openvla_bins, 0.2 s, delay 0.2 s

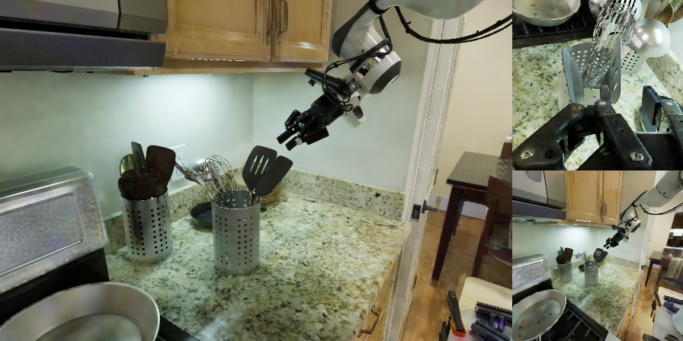R 77 -74 825, -78 62 -11, -48 -47 74, 37. Camera 493, 1 -95 -32

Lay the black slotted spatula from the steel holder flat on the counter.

122 133 127 128 128 128 106
